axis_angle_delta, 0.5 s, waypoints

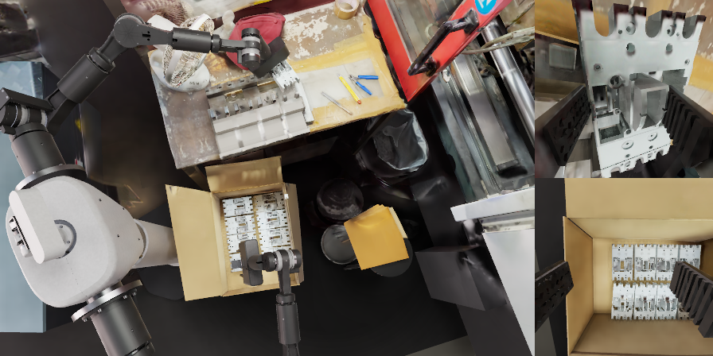R 317 -265 9, -31 14 -94, 37 93 2, 79. L 781 278 101, 31 -5 -95, 95 5 31, 52. Camera 413 -279 1342, 10 17 -98, 86 -51 0

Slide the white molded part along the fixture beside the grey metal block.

right position: 0.0 0.0 0.0; gripper: 7.9
left position: -1.3 -4.8 8.2; rotation: 0.34 -0.19 -0.92 3.1; gripper: 1.1
